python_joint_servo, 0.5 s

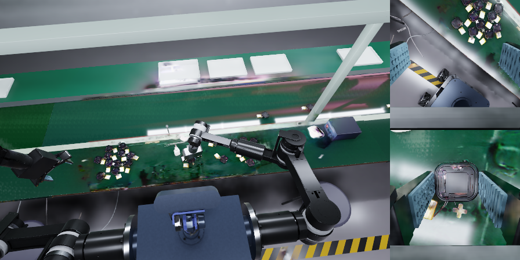R joints -11 91 -60 69 75 52, 472 -21 38, 25 6 -97, 21 -98 0, 45. L joints -55 0 -108 77 -126 119, 300 494 403, 29 2 -96, 61 -78 17, 84. Camera -119 -17 1246, 54 -3 -84, -10 -99 -3
right.servo_j([-0.186, 1.592, -1.049, 1.209, 1.313, 0.901])
right.gripper.move(0.045)
left.servo_j([-0.962, 0.006, -1.889, 1.351, -2.201, 2.071])
left.gripper.move(0.084)

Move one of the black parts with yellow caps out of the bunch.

right.servo_j([-0.220, 1.588, -1.050, 1.177, 1.290, 0.904])
right.gripper.move(0.035)
